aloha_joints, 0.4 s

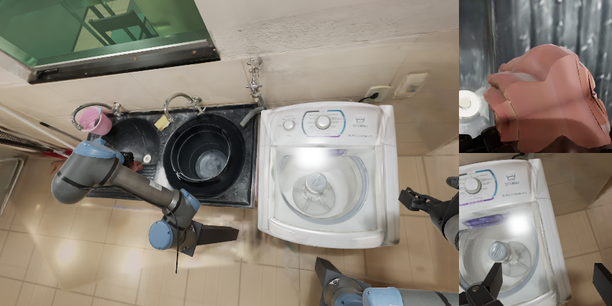R joints -72 -53 -112 -76 83 15, 369 -434 437, 50 2 -87, 0 -100 -2, 87. L joints -16 -123 -108 -44 100 149, 237 883 -45, -19 -4 -98, -95 -23 19, 72. Camera 192 -156 1120, 23 35 -91, 30 -91 -28
[-0.285, -2.146, -1.890, -0.763, 1.740, 2.604, 0.82, -1.262, -0.921, -1.949, -1.331, 1.443, 0.263, 0.99]

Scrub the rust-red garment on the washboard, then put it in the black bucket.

[-0.305, -2.170, -1.865, -0.772, 1.731, 2.585, 0.37, -1.262, -0.921, -1.949, -1.331, 1.443, 0.263, 1.00]
